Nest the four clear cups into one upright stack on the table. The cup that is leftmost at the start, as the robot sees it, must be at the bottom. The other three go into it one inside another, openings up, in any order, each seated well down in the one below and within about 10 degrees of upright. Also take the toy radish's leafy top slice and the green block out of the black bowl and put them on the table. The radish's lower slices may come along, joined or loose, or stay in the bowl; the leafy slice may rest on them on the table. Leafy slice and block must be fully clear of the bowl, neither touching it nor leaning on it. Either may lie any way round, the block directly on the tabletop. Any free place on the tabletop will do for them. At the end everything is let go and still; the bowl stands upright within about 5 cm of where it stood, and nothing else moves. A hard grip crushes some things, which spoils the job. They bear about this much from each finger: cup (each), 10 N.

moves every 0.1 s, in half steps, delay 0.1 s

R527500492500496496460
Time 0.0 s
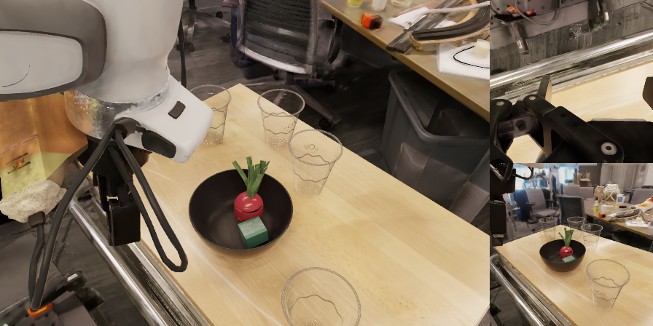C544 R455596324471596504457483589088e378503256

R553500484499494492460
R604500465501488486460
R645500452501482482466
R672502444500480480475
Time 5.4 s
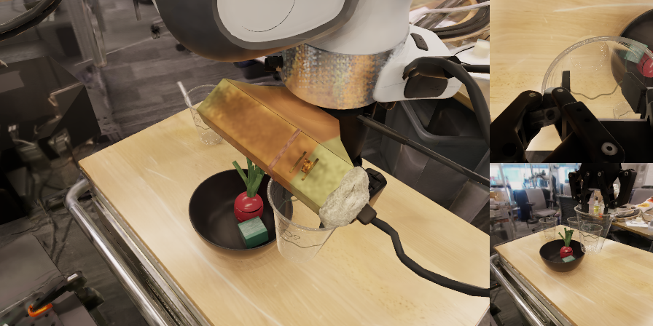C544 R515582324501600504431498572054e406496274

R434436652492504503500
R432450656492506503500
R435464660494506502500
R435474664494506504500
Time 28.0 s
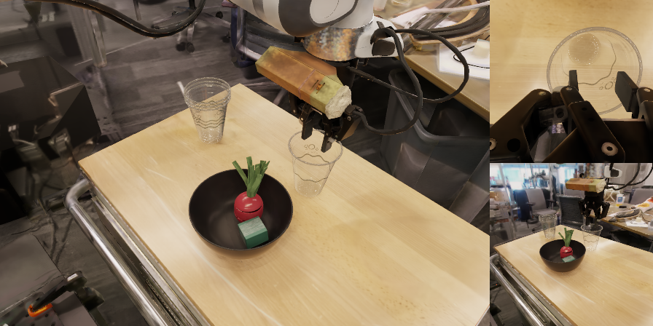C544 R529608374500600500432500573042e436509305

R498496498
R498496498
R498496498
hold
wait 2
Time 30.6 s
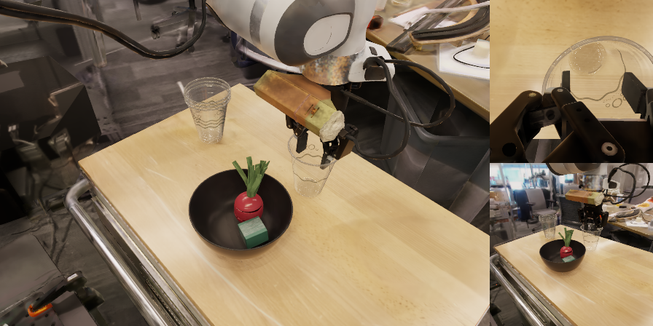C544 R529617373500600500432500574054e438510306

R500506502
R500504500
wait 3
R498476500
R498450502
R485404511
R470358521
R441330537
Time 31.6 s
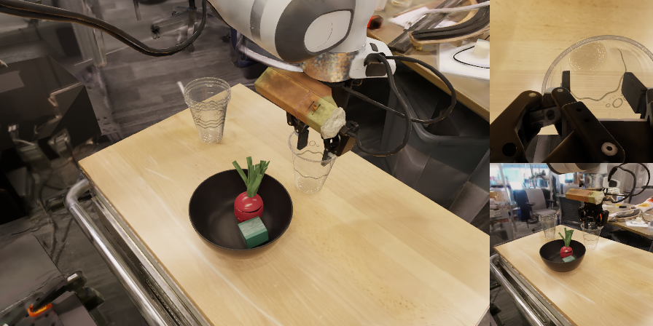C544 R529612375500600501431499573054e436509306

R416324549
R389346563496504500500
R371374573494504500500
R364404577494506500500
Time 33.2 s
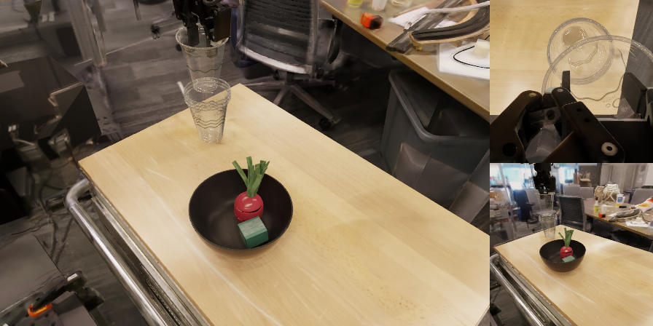C544 R479585412498600503431496572054e420503307

R505480486494504495500
R503480488494504497500
R499482490
R500486494
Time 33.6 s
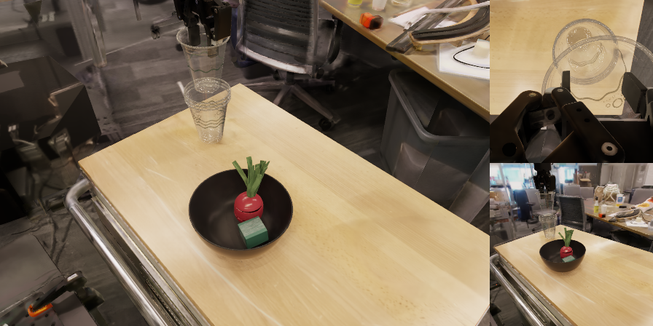C544 R479584411499600500432499573054e420503307

R500492496
R502498496
hold
hold
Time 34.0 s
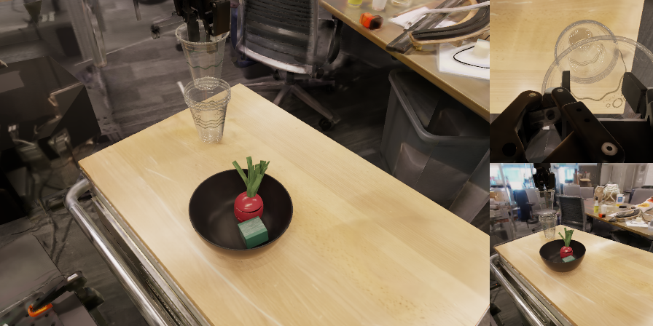C544 R479583410500600500433500574054e420503307

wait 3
R498530500
R498556502
R498590502
R503616508
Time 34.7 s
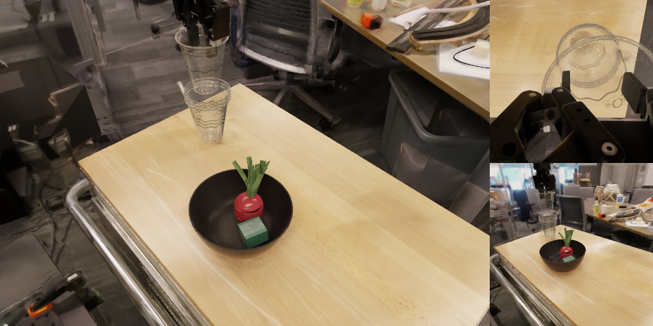C544 R479586410499600498433501574054e420503307

R505620510
R505616510
R507596507
R507578507
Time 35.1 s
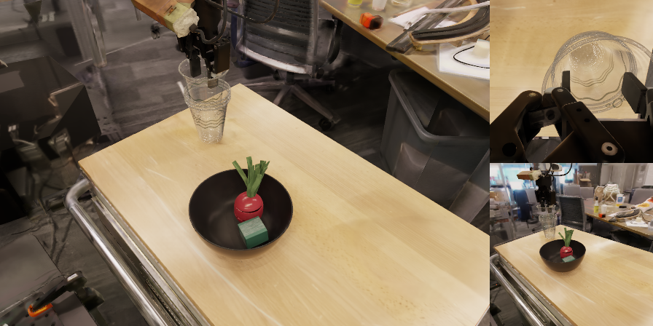C544 R478604410498600498432500574054e422505310

R507558507
R505544508506500496500
R505528508506500496500
R505518508
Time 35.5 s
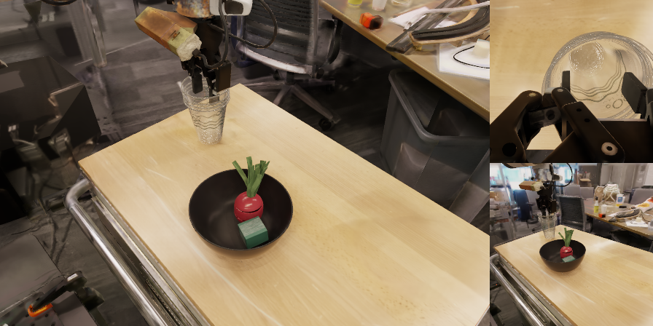C544 R478610410499600498432500574054e423506311

R505512508
R507508507
R504508506
R502506504
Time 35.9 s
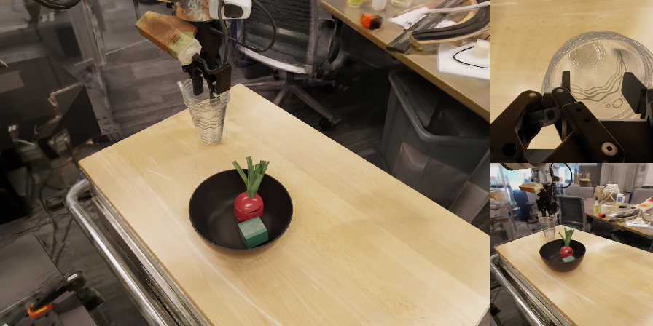C544 R479611410500600500432500573054e423506311

R502504502
hold
hold
hold
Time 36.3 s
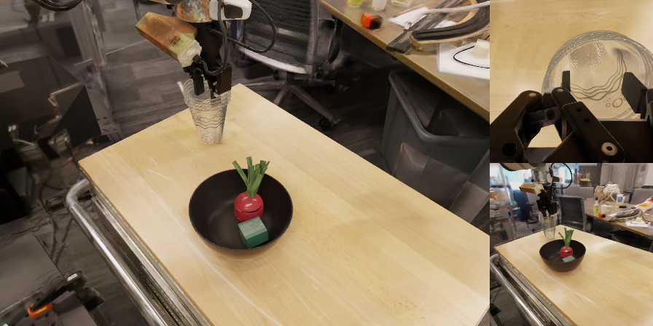C544 R479612411500600500432500574054e423506311

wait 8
R500500498498500502488
R500498500498500502488
R500472498498500502490
R502440498500502500500
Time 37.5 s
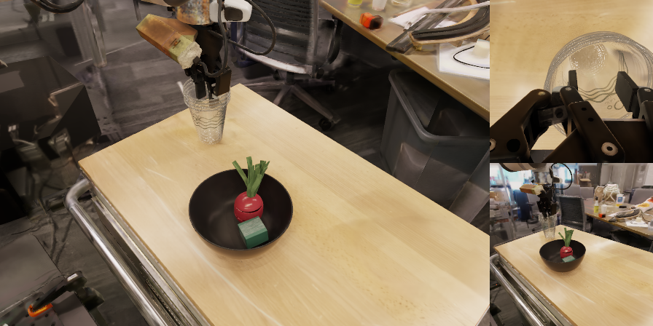C544 R479613410500600500432500574042e423506311

R512414477500512500500
R518394452500524500500
R536408405498544502500
R547432368500562502500
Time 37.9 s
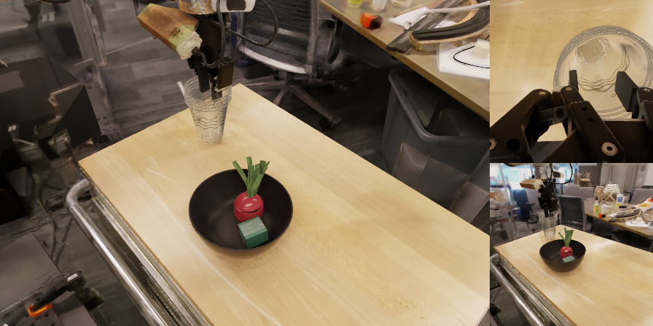C544 R483604407502600500440501580042e422504307

R555458337500574504524
R554476321500580506524
R548482322502582506521
R544482330504582504512
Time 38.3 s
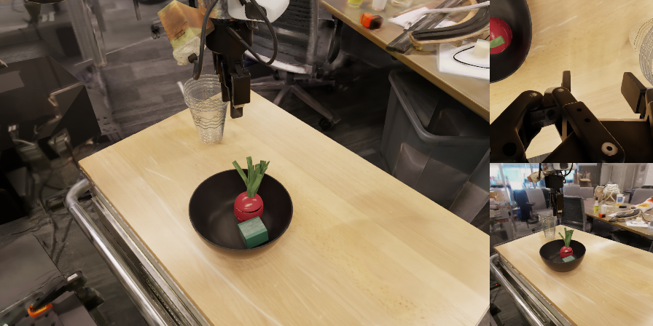C544 R495602382501600497476503597062e419500297

R536484351506572502500
R532484371506562502500
R520488404506540500500
R514490431506522500500
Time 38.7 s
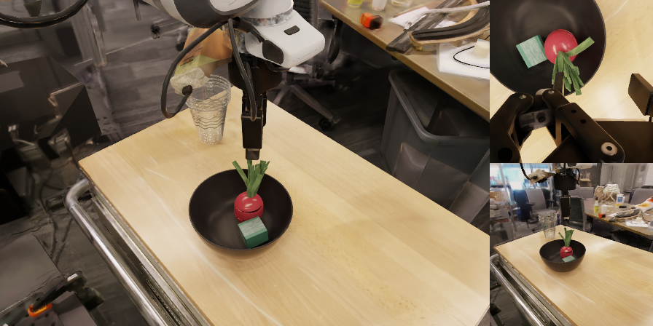C544 R502602362500600497506503600066e416498290

R503488464506508500500
R497486484506504500500
R494482497
R492480503
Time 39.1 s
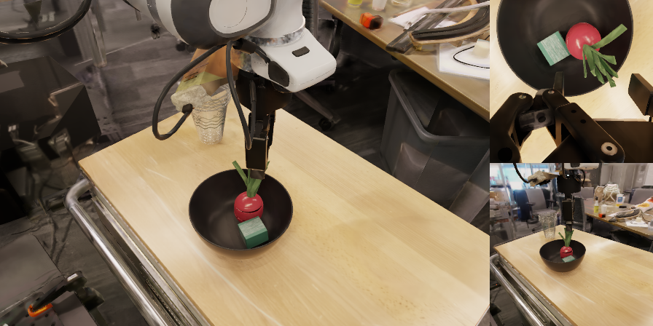C544 R504603355500600498513502599066e415498287

R494478502
R494478502
R494480502
R492486501
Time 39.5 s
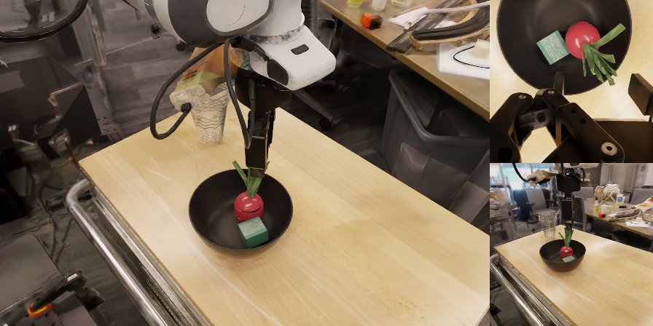C544 R504601355501600499513500599066e414497286

R492494501
R494500500
R496502500
hold
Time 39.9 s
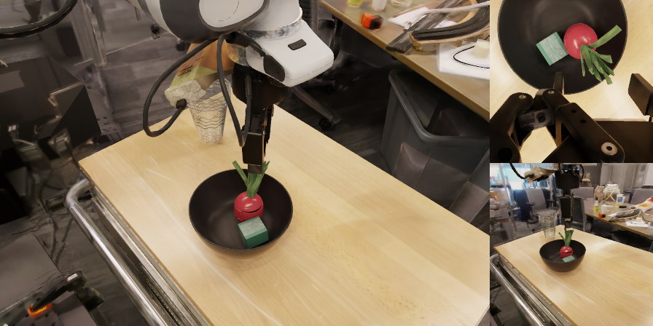C544 R503600355500600501514499599066e412497285

hold
hold
hold
hold
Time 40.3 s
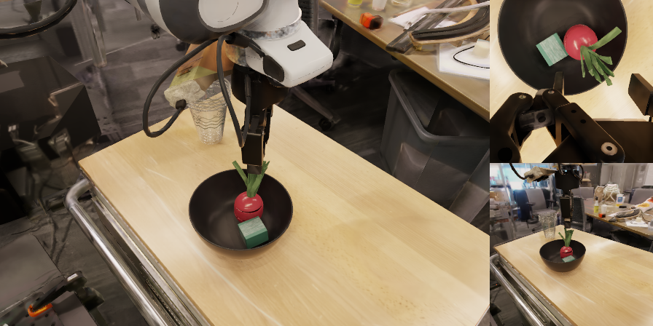C544 R503600355500600501513499599066e412497285

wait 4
R504500502
R504500502
R504522502
R504546502
R504566502
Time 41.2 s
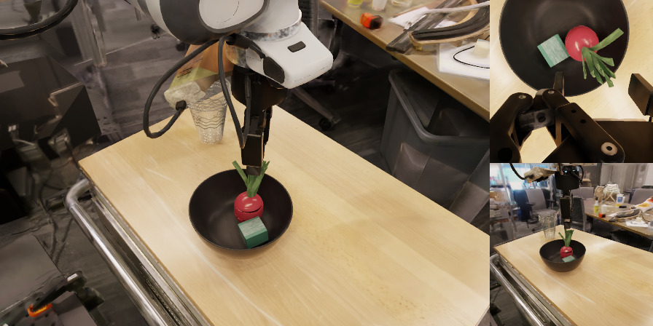C544 R503602355499600500513500599066e413497286

R504580502
R506578502
R504570502
R504552504
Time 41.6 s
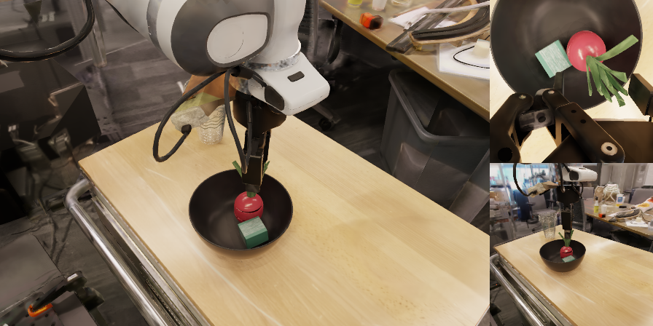C544 R503613355498600499513502599066e417498289

R504538504
R504522504504500496500
R504512504504500496500
R504508504503500494460
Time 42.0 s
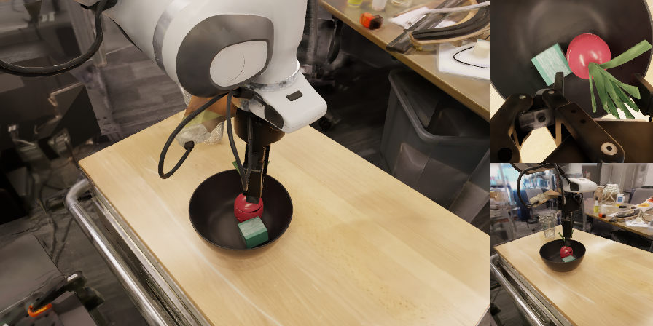C544 R503617355497600499513502599066e418499290

R504506504503500494460
R504506502503500494460
R504506502504500496460
R502506500502500496460
